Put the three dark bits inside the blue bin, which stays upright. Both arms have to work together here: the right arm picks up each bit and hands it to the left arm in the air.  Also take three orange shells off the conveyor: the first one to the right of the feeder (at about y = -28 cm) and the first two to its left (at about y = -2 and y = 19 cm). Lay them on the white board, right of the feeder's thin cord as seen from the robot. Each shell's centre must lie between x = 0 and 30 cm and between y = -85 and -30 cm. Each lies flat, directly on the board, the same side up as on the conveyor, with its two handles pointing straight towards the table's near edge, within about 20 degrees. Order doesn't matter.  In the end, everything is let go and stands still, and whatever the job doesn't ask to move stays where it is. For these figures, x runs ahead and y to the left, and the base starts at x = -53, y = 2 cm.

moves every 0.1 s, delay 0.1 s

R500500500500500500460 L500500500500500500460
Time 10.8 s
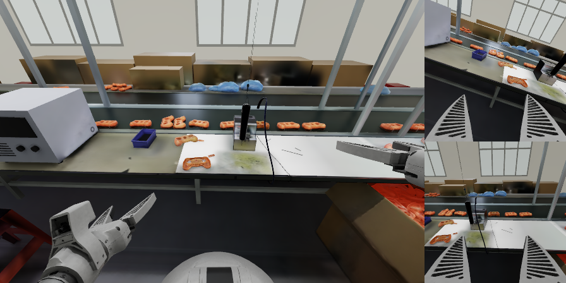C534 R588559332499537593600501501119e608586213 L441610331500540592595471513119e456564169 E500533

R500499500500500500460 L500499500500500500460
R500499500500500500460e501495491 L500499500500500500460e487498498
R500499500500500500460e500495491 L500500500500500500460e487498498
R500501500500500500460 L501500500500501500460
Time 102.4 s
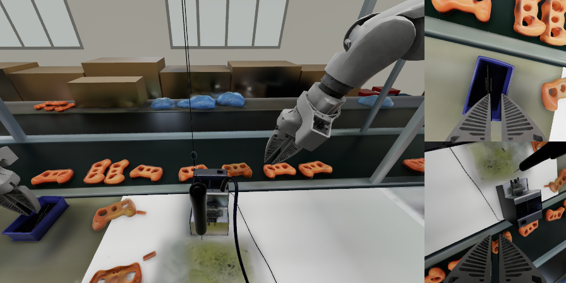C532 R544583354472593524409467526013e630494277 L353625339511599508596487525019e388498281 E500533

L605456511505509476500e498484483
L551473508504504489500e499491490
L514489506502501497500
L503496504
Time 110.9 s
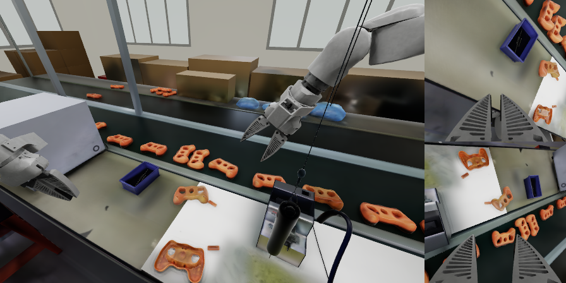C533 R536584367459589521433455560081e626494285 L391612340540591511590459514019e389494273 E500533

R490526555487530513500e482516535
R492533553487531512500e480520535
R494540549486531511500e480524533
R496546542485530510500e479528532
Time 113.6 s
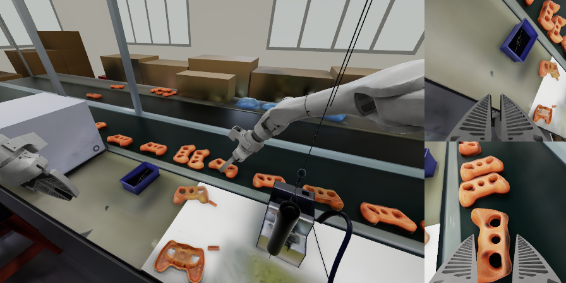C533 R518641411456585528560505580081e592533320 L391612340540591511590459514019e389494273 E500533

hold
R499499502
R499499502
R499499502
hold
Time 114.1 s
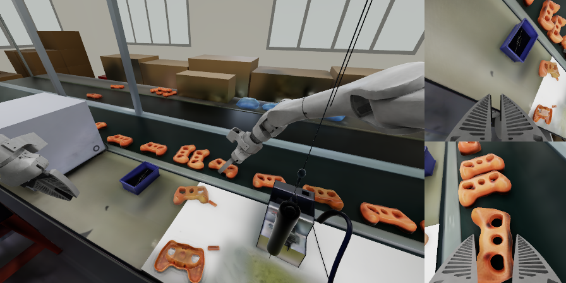C533 R517643411456585528560505580081e591534320 L391612340540591511590459514019e389494273 E500533

hold
hold
hold
R500500500500500500471
R500499500500500500471
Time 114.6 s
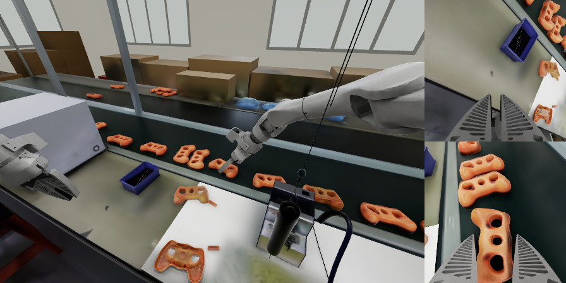C533 R517643411456585528560505580076e591533320 L391612340540591511590459514019e389494273 E500533

R500499500500500500483
R500499500500500500483
R500500500500500500483
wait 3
R506490502501498499490e504493500
R521466506504495499490e517476496
R536440508507492499490e532457488
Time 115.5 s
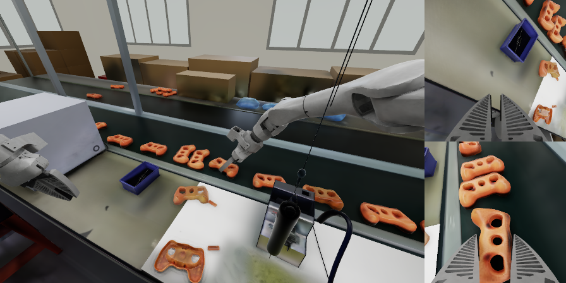C533 R518641411456585528560504580070e591533320 L391612340540591511590459514019e389494273 E500533

R540424505509490500490e540449480
R533427498509490500490e537454476
R521448496506493501490e526469481
R508474499503497501490e512486490
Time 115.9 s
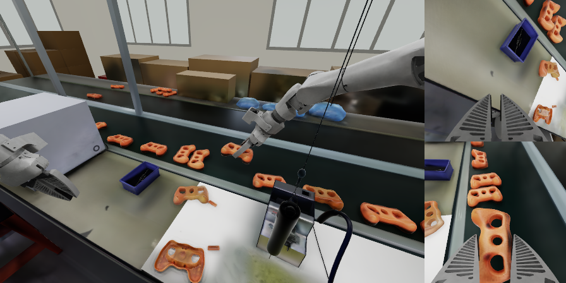C533 R533616411453583530548496588070e605515314 L391612340540591511590459514019e389494273 E500533

R502492501
hold
hold
hold
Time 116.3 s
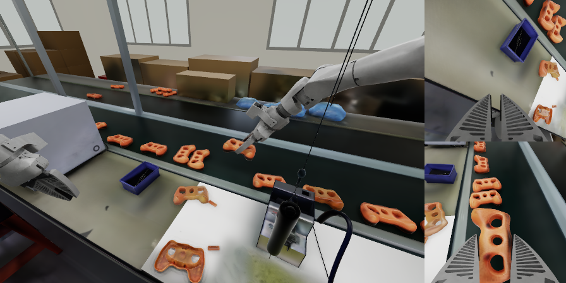C533 R534612411452582530547495588070e607513312 L391612340540591511590459514019e389494273 E500533

hold
hold
B500503494
B500503488
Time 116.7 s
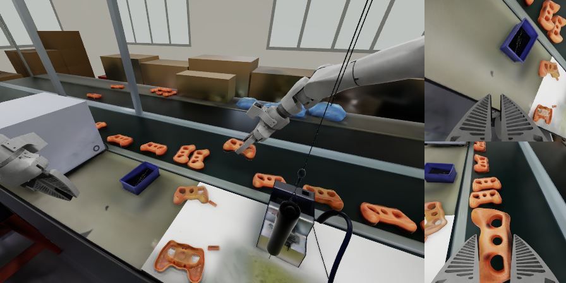C533 R534612411452582531547494588070e608513312 L391612340540591511590459514019e389494273 E500533

B500504483
B499504481
B499504480
B499504481
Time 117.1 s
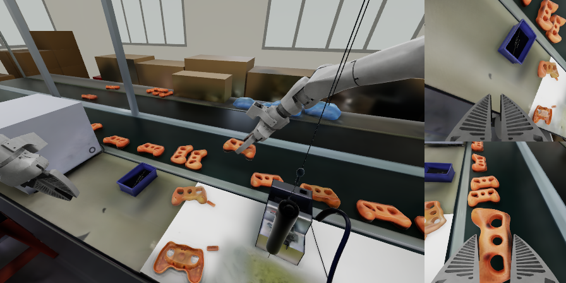C533 R534612411452582531546494588070e608512312 L391612340540591511590459514019e389494273 E500533

B499504481
B499505481
B499505481
B499505480
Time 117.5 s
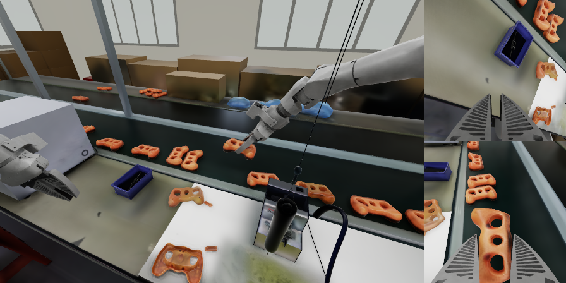C533 R534609412452582531547494588070e607510312 L390610343540591511590459513019e388491276 E500533

B499505480
B499504480
B499504481
B499504481
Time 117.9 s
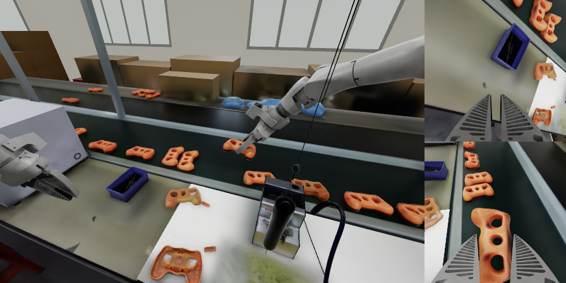C533 R534609412452582531547494588070e607510312 L390610343540591511590459513019e388491276 E500533

B498505481
B498505481
B498505480
B499505480
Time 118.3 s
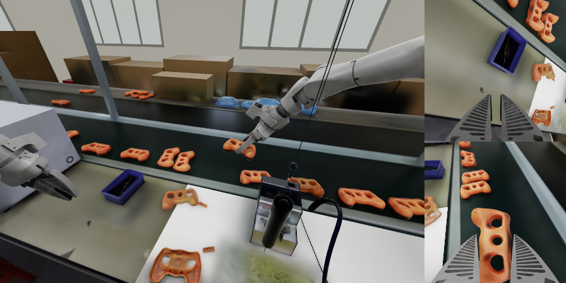C533 R533612412452582531548494588070e605512312 L388612344540591511590459513019e386494276 E500533

B499504480
B499504481
B499504481
B498504481
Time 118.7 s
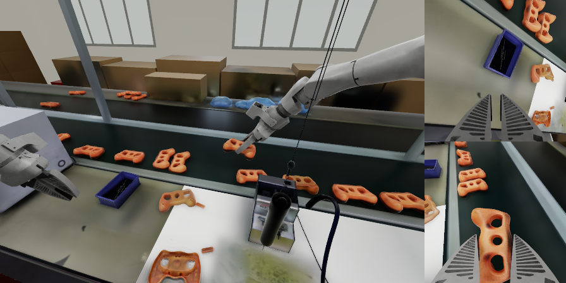C533 R532613410453582532548494587070e603514309 L387613343540591510590459512019e384495275 E500533

B498504480
B498505480
B498505480
B499505481
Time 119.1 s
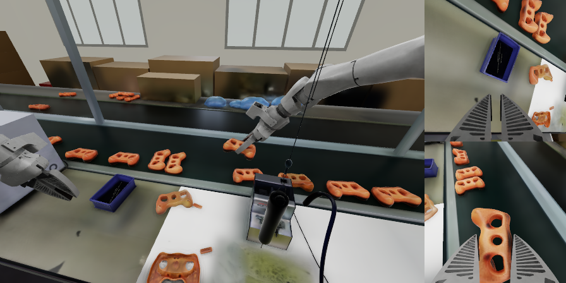C533 R532613410453582532548494587070e603514309 L387613343540591510590459512019e384495275 E500533

B499504481
B499504481
B498504481
B498504481
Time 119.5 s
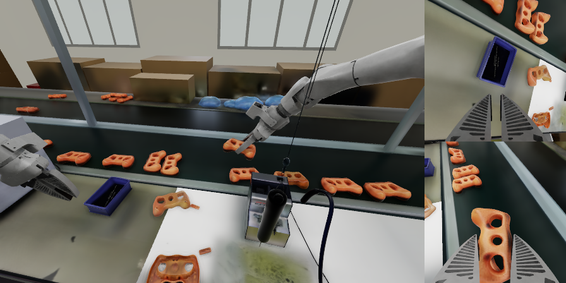C532 R534612412453582532549494587070e605513311 L389612345540591510590459512019e386494277 E500533

B498504480
B498504480
B498504486
B498504492
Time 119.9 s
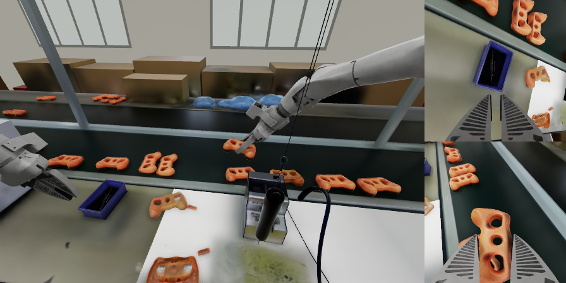C533 R532613411452582531547494588070e605514312 L389614341540591511590459513019e387495274 E500533

hold
hold
hold
hold
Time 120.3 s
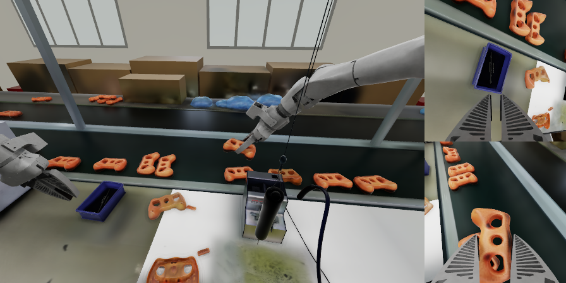C533 R532613411452582531547494588070e606514311 L388614341540591511590459514019e387495273 E500533

R506500501e503500498
R522500503502499500490e510502493
R545501502504497501490e521505484
R566505496504496501490e529508476
R580511483503494500490e533512469
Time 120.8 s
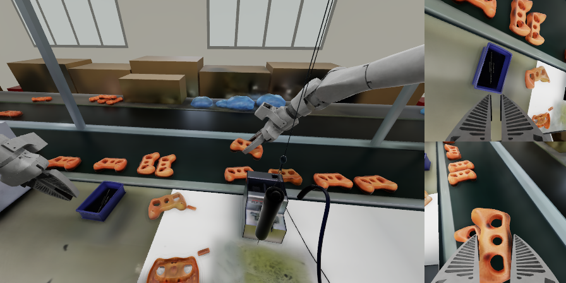C533 R543614411450581532543491590070e611515307 L388614341540591511590459514019e387495273 E500533

R589519464501492499490e535515463
R592528443498490499490e534517458
R588535423496488498490e531518455
R579539408493487498490e526518454
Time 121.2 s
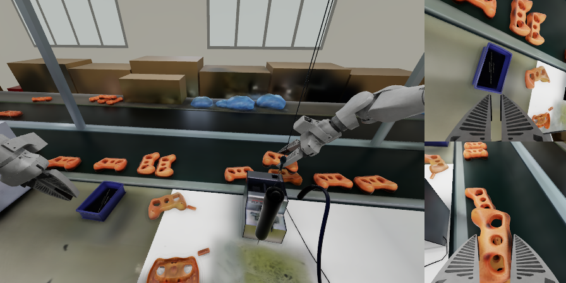C533 R574621398449582526532490594070e623520295 L388614341540591511590459514019e387495273 E500533

R566537401491488499490e521518456
R553533405491489499490e515516461
R537525421492492500490e510512470
R521515450494495500490e505508482
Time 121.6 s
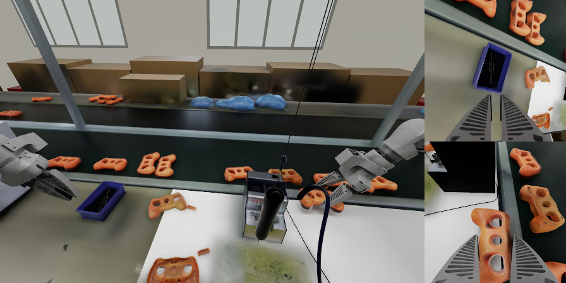C533 R601637360449585507513500599070e631527279 L388614341540591511590459514019e387495273 E500533

R509506480498498500490e502504493
R502502495
R502501497
R501501498
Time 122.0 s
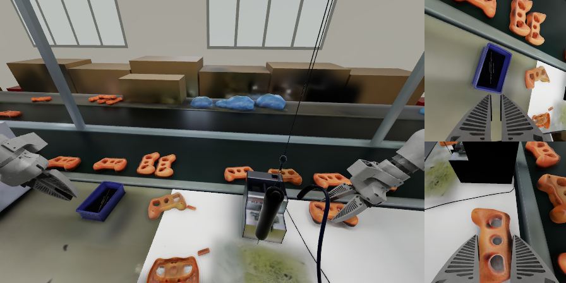C533 R607640348448586501508504600070e633529274 L388614341540591511590459514019e387495273 E500533

R501502498
R501502498
R501501498
hold
hold
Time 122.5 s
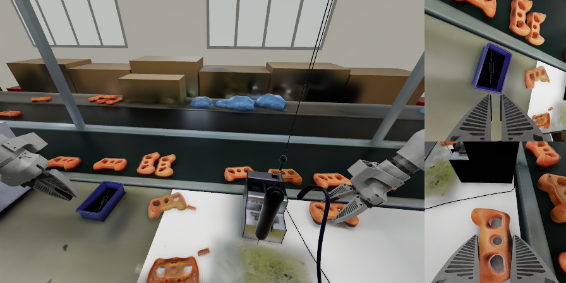C533 R607640347448586501508504600070e633529274 L388614341540591511590459514019e387495273 E500533

hold
R500503500
R500505500
R500505501
R499503502
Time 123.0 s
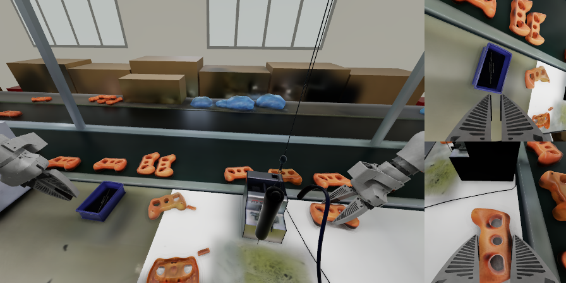C533 R607642347449586500508505600070e633529274 L388614341540591511590459514019e387495273 E500533

R498501502
R498500502
R498500503500500501514
R498500503500500501513
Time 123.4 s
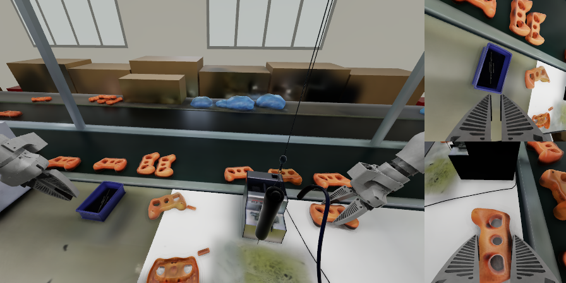C533 R607643346449586500508505600070e633529274 L388614341540591511590459514019e387495273 E500533

R499500501500500500511
R498499500
R500494500
R502488500
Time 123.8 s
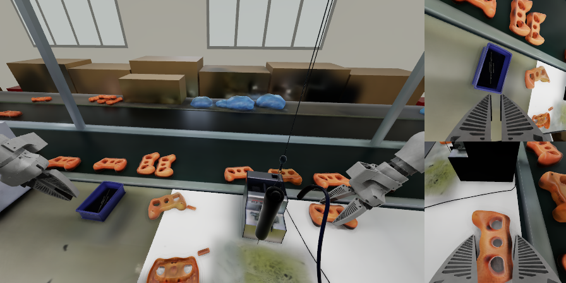C533 R607642347448585500508505600081e633529274 L388614341540591511590459514019e387495273 E500533

R501485500
R500484501
R500484501
R501484501
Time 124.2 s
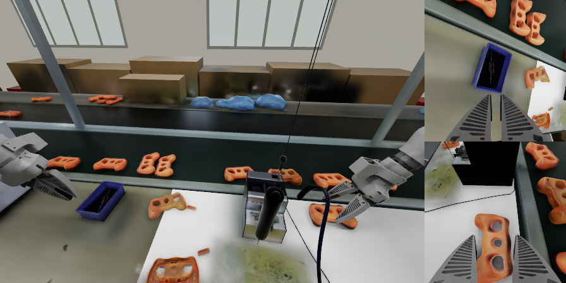C533 R607637347448586500508505600081e633527273 L388614341540591511590459514019e387495273 E500533

R501485501
R500484500
R500490500
R500496501
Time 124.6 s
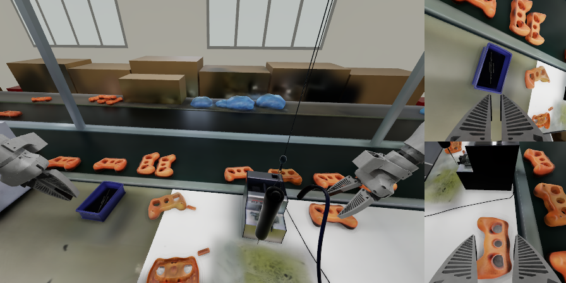C533 R607631347448586500508505600081e634526270 L388614341540591511590459514019e387495273 E500533

hold
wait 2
R502499504e499498505
R505496518500499496500e497494515
R504490539502498492500e492489529
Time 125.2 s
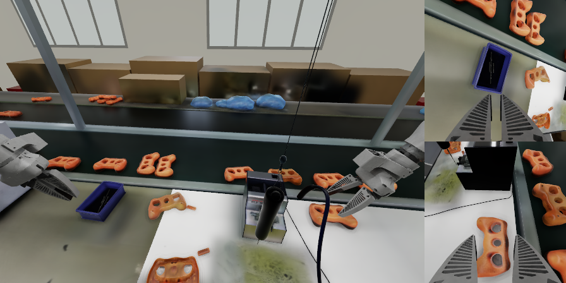C533 R608630349449586500508504600081e633525272 L389614341540591511590459514019e387495273 E500533

R497488555503497489500e486486542
R482488569504496489500e478487553
R458492576505494491500e468493561
R433499575504492493500e458501564
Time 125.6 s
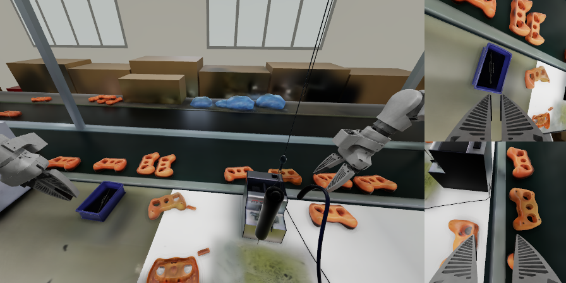C533 R603624373461592504504497600081e626521288 L388614341540591511590459514019e387495273 E500533

R409506566503490496500e450510562
R391514552503490500500e446517555
R385519535502491503500e446521544
R392519519500493504500e450523533
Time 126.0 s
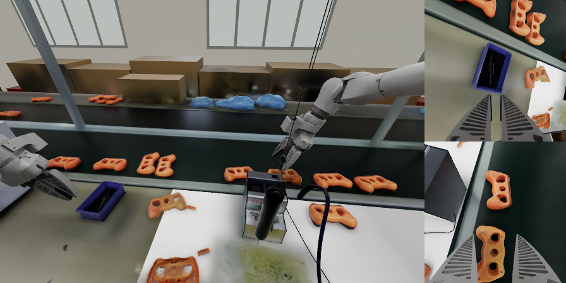C533 R567624398464593505492491599081e608524310 L388614341540591511590459514019e387495273 E500533

R411517508499495504500e459521523
R443513501499497503500e474514513
R475507499e488507505
R492502500
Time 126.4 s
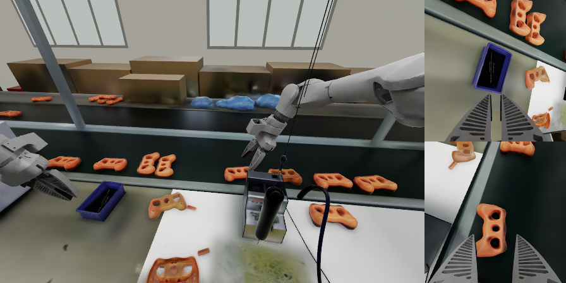C533 R538629401460592503486491599081e594530318 L388614341540591511590459514019e387495273 E500533

R497500501
R497500501
R497500501
R497500501
R498500500
hold
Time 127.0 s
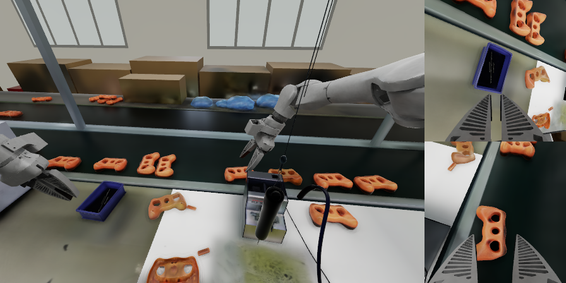C533 R537630401459591503486491599081e593531319 L388614341540591511590459514019e387495273 E500533

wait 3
R496516502499500496500e484512506
R485544502496502488500e456533512
R479554496495503486500e446539511
R484535491496501492500e468524505
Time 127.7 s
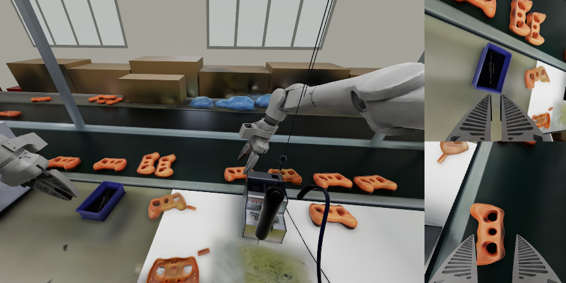C533 R534638403468595502488494599081e586536321 L388614341540591511590459514019e387495273 E500533

R497514494498500497500
R502503499
R501502498
R502502498
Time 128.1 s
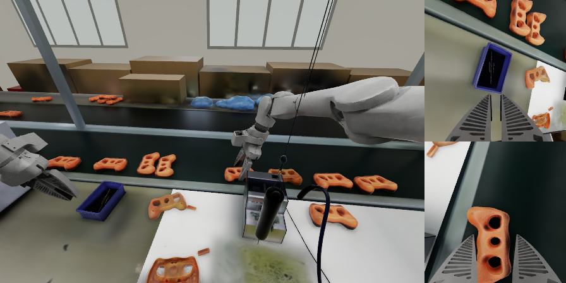C533 R531644401472596500488497599081e579541322 L388614341540591511590459514019e387495273 E500533

R502501499
hold
hold
hold
R501500500500500500471
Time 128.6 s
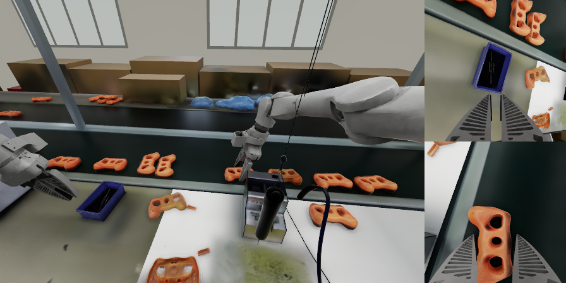C533 R531644401472596500488497599081e579541322 L388614341540591511590459514019e387495273 E500533

R500499500500500500471
R500499500500500500485
R500499500500500500485
R500500500500500500485
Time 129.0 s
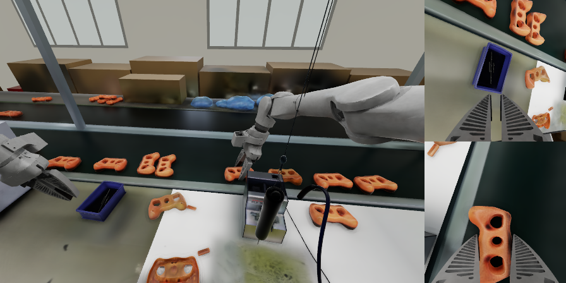C533 R531644401472596500488497599068e579540322 L388614341540591511590459514019e387495273 E500533

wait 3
R507481510500505501490e503491501
R520445526500516504490e510473502
R523432531501518505490e513466502
R516458519501510503490e509479500
R504486506
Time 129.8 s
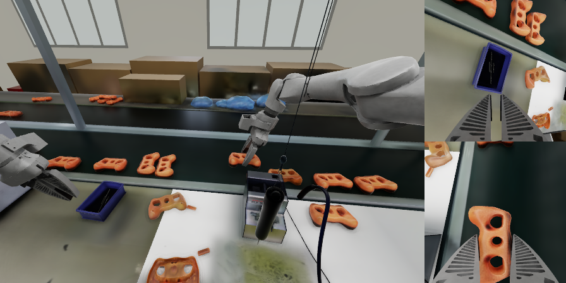C533 R537627409468595505506497600068e582533322 L388614341540591511590459514019e387495273 E500533

R499498500
R497500499
R498500499
hold
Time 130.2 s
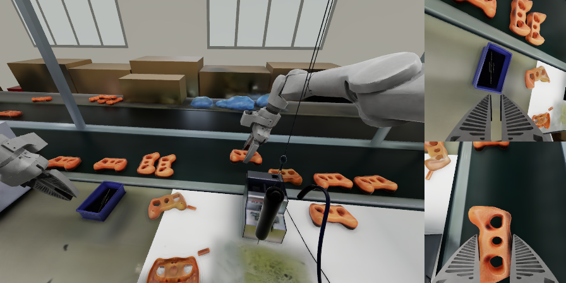C533 R538625409468595505507497600068e582532323 L388614341540591511590459514019e387495273 E500533

hold
hold
R508500501501500499490e505497499
R533499505502500497490e516495496
R569496509505501495490e529492491
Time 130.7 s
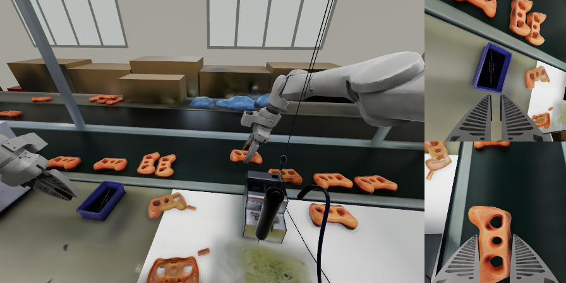C533 R540626409468595505507497600068e585531322 L388614341540591511590459514019e387495273 E500533

R598493508506501494490e543489484
R623494498505502493490e551488477
R635494483505502493490e556489468
R638497462503502494490e560490458
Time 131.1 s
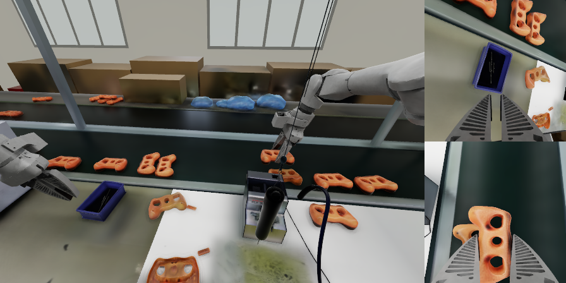C533 R581625410478597511507490599068e600528315 L388614341540591511590459514019e387495273 E500533

R633506440500502497490e557493451
R617512423499502499490e550497446
R594516414498501502490e544501442
R570522407497501505490e535506443
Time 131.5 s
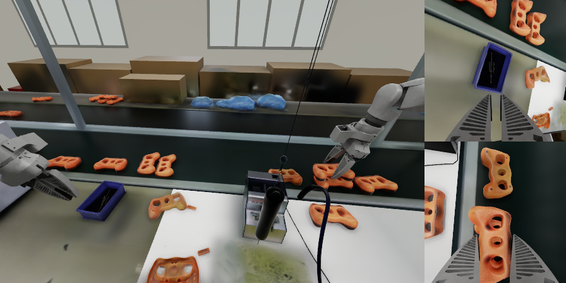C533 R631629384482598511507491599068e621526297 L388614341540591511590459514019e387495273 E500533

R549525409497500505490e527508446
R528523420497500506490e519508453
R512518440498500507490e512508465
R505511463499500504490e506505479
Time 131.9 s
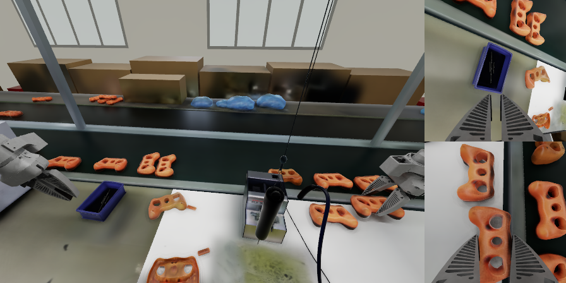C533 R649639350475597505508496600068e632528278 L389614341540591511590459514019e387495273 E500533

R502505484e503501489
hold
hold
hold
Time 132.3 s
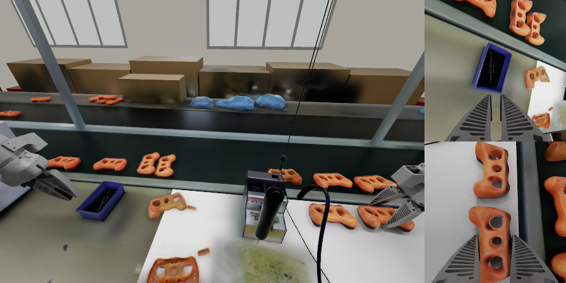C533 R650641344473596505508497600068e633529273 L388614341540591511590459514019e387495273 E500533

hold
R501503500
R501505500
R501506500
R499504502
